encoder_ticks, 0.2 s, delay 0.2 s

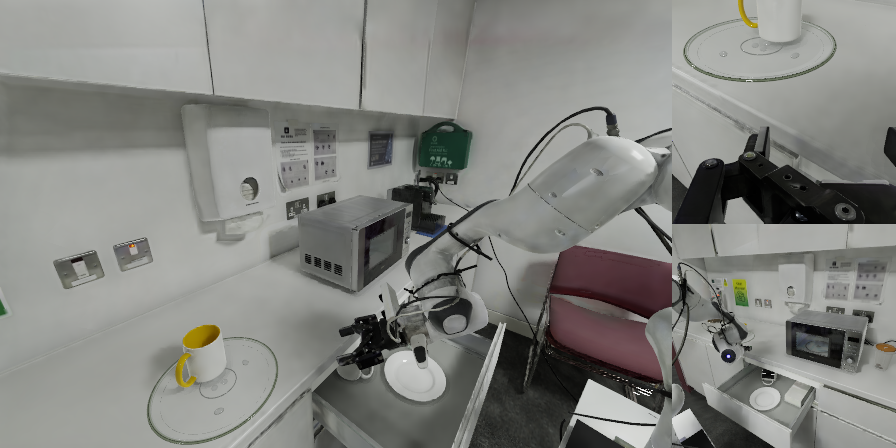R joints 47 13 -21 -134 145 138 25, 555 331 54, 62 70 -36, 75 -66 -1, 87. Camera 144 662 548, 74 -59 -32, -62 -78 0
2579,2194,1813,519,3697,3622,2330,87

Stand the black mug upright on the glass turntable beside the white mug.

2556,2138,1788,435,3654,3637,2331,88
